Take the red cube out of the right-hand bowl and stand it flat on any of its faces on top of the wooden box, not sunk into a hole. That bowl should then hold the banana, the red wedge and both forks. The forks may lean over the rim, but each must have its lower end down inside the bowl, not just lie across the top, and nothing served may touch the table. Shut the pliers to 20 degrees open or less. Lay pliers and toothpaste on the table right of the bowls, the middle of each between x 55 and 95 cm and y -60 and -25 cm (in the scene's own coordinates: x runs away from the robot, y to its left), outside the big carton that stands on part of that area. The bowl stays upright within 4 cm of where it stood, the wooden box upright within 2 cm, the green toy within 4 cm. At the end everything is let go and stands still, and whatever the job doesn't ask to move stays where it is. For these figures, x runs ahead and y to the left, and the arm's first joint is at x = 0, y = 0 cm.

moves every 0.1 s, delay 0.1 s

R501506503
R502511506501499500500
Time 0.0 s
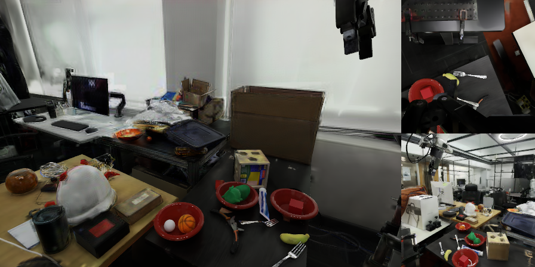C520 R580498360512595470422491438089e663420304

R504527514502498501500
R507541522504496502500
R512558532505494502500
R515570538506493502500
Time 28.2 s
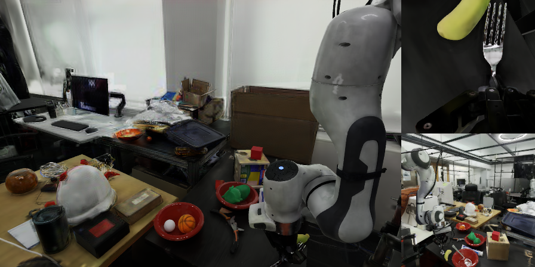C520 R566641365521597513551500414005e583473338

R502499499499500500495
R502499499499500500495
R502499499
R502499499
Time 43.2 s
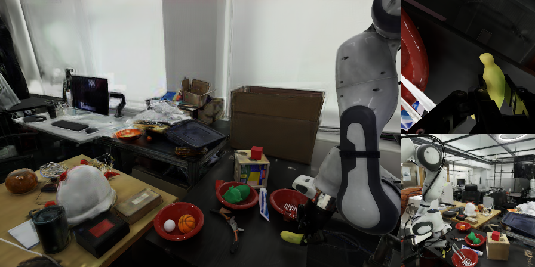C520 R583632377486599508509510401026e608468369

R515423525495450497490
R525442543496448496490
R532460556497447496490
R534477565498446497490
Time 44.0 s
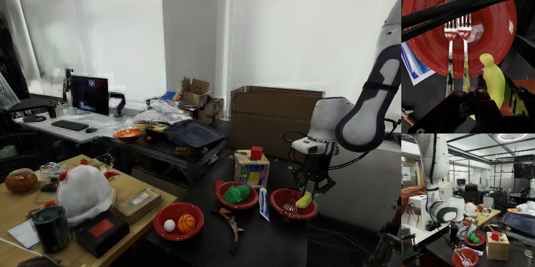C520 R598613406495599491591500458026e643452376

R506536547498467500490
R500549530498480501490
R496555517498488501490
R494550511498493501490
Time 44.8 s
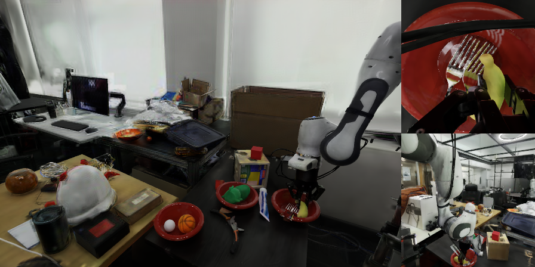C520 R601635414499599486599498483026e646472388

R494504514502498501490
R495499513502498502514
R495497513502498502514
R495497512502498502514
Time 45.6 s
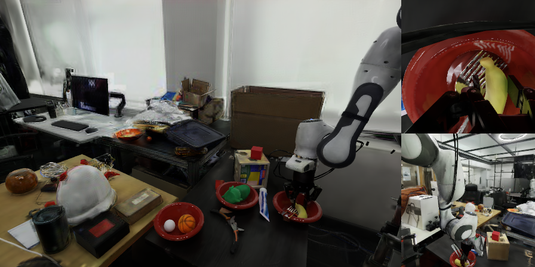C520 R600636417499599488599500485040e645474388

hold
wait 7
R500493500
R500486501
R500465503
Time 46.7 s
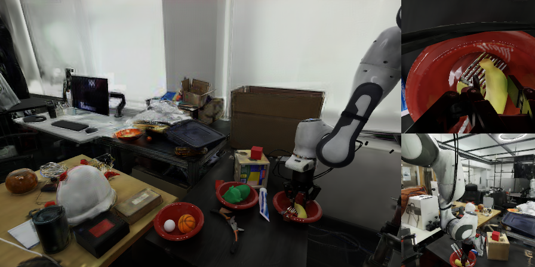C520 R599636417498599489599500486040e645473388

R502444506
R497422509501499499509
R493407510502497498509
R480405511504495497520
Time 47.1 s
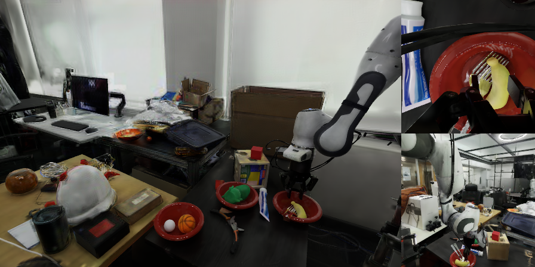C520 R594621423496599491599503486049e647465384

R470409511506493496513
R456426515507492495516
R446442519508492495506
R436462526508492496505
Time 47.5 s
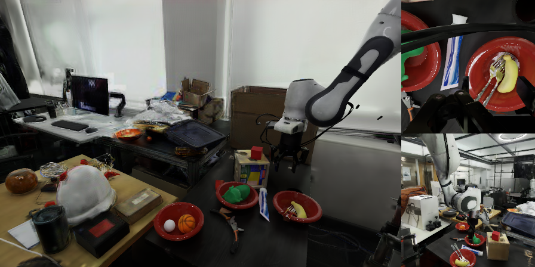C520 R580598429497600500600503496068e645453377

R428477532508493496500
R424494537508495497500
R423509542508495497500
R426530544509495498500
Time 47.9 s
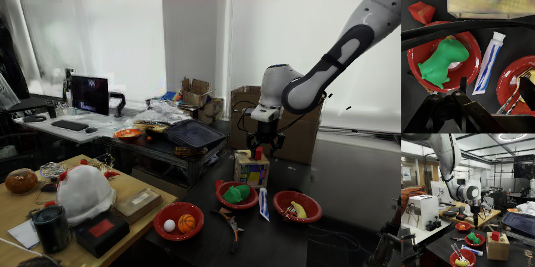C520 R556590437497600508600502506067e633456376

R428545546510495498500
R437557543510496498500
R445562540509496498500
R457557535508497499500
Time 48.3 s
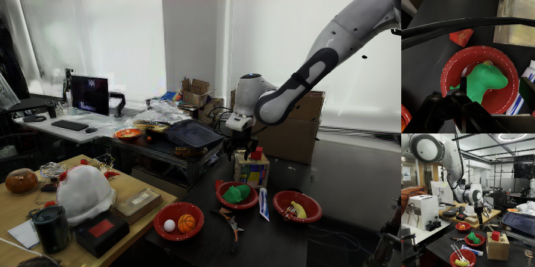C520 R536603445496599517599502515067e620472379

R466550532508498499500
R477536527506499499500
R483524524505500500500
R490512519504500500500
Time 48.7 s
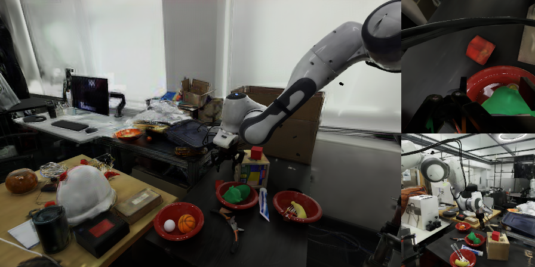C520 R528616449495598521598501518067e612488380

R495504516504500499500
R499500513503500499500
R500499510
R501499508
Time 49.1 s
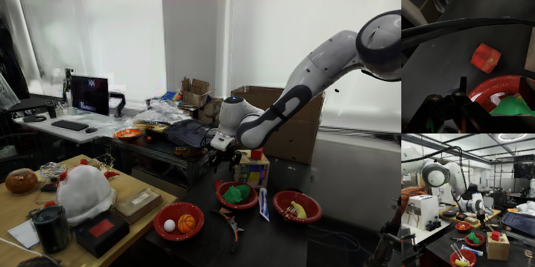C520 R526617452494597522598502518067e611492380

R501500507
R501501505
R501501503
hold
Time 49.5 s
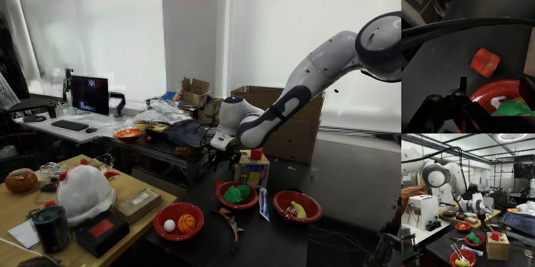C520 R526617453495597524598501518067e611493380

hold
hold
hold
hold
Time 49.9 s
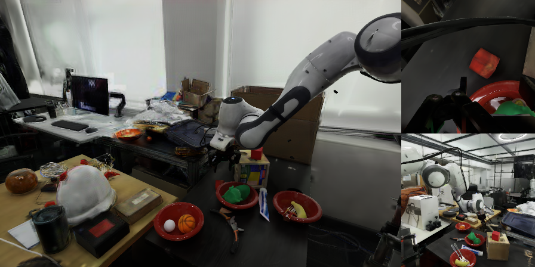C520 R526617454496597524598500518067e610493380

hold
R501507502499504500500
R500514504499506500500
R499526509499510500500
R497537512498512500500
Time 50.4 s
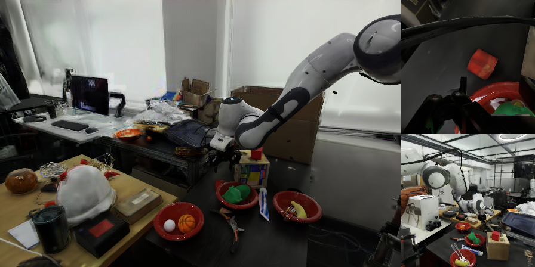C520 R527619455498597524599499515067e610497379

R495543512498510501500
R493545511498508502500
R493538510499505503500
R493531509499503503500
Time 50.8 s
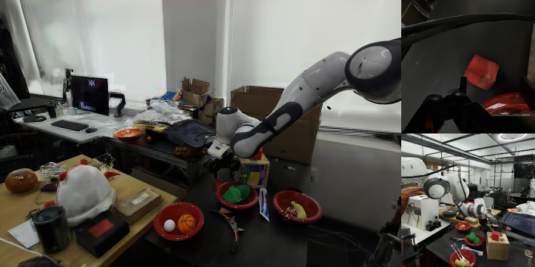C520 R528631457501597523600498508067e608509378

R494521508499502502500
R494515507
R494508505
R494504503
